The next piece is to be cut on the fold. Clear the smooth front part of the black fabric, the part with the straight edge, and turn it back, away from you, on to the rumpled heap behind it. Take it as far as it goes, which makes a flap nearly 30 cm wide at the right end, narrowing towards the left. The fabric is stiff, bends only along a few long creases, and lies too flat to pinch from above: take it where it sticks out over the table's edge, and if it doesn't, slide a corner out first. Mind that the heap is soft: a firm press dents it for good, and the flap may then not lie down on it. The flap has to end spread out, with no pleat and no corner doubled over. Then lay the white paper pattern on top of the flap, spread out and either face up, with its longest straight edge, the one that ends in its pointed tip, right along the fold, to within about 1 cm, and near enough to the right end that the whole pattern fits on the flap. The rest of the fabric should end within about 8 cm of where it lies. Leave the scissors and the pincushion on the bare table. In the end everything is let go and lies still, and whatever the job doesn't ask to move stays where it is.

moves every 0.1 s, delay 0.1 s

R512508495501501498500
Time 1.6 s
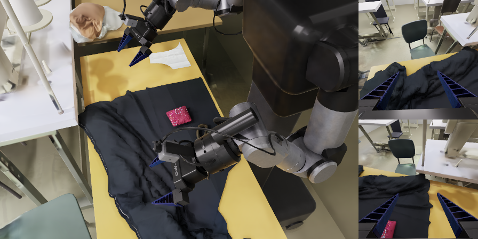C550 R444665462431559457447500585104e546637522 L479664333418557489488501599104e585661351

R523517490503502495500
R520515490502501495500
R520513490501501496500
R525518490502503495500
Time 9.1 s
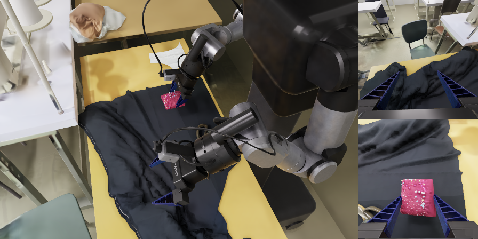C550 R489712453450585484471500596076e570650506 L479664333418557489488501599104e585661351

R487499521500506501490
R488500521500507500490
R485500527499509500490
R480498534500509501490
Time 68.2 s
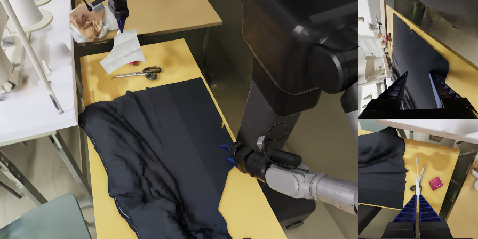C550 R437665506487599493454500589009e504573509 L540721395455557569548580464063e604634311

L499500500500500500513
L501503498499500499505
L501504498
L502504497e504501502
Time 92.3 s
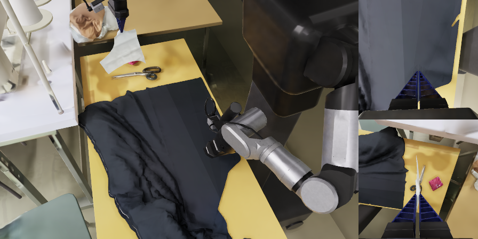C550 R437665506487599493454500589009e504573509 L530724392484594531593504537004e582648322

L493506503501497498500
L495505503
L496503505
L496500505
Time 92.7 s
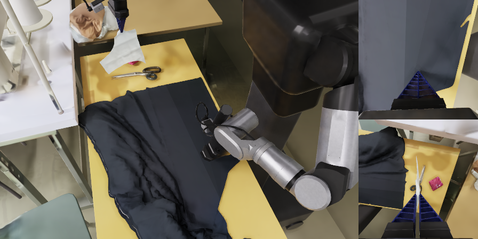C550 R437665506487599493454500589009e504573509 L529727391487595530591500542000e579649324

L497500505
L497501505
L498503505
L499504503
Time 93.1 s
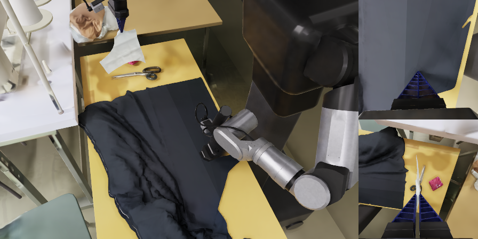C550 R437665506487599493454500589009e504573509 L528728392486594530591500542000e579650325

L500504501
L500500500
L500500500
L498496502
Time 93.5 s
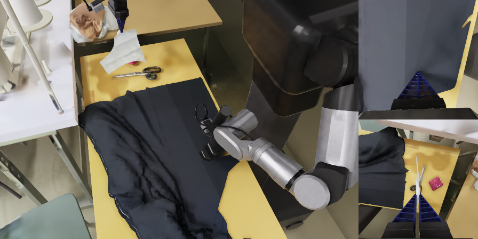C550 R437665506487599493454500589009e504573509 L528728392486594530591500541000e579650325

L498490502
L498486502
L496488504
L496493504
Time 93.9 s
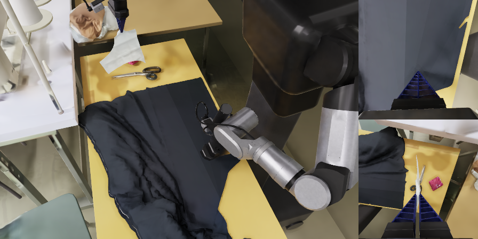C550 R437665506487599493454500589009e504573509 L529726392487595530591499542000e579649324

L496496504
L496496504
L496496504
L496496504
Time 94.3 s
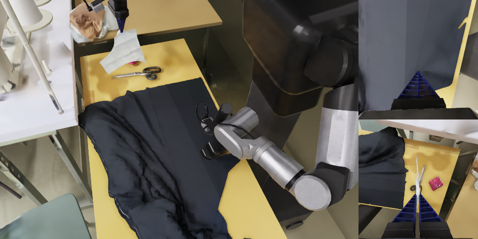C550 R437665506487599493454500589009e504573509 L529726392487595530591500541000e579649324

L497496503
L498498502
L499499501
hold
